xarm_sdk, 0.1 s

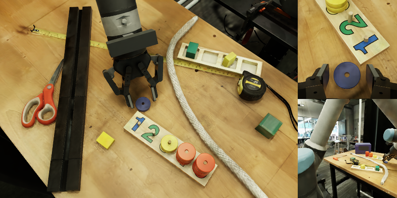R 620 -65 30, 23 57 -79, 93 -37 0, 46. Camera 780 149 538, -30 -35 -89, -75 67 -1
arm.set_servo_cartesian([620.5, -64.8, 29.9, 179.7, -37.7, 68.8])
arm.set_gripper_position(461)

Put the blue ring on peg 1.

arm.set_servo_cartesian([620.2, -62.0, 25.8, 180.0, -37.8, 68.7])
arm.set_gripper_position(460)
